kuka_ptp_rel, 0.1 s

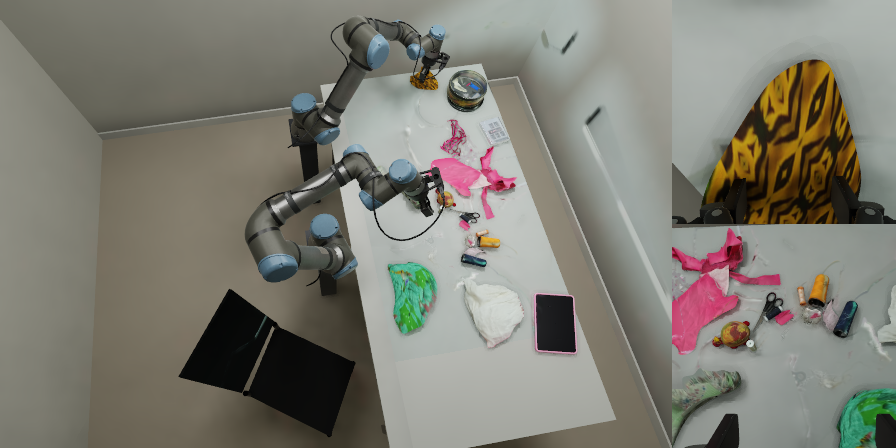R joints -72 -55 -110 -79 84 15, 378 -361 435, 47 2 -88, 1 -100 -1, 88. L joints -61 -128 -86 -56 92 66, 661 529 33, 0 0 -100, -60 -80 0, 61. Camera -65 -995 1866, 6 39 -92, 99 -16 0

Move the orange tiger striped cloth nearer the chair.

L: PTP_REL {A1 0.01, A2 -0.08, A3 0.01, A4 0.06, A5 0.00, A6 0.01}
L: GRIP(60.2)
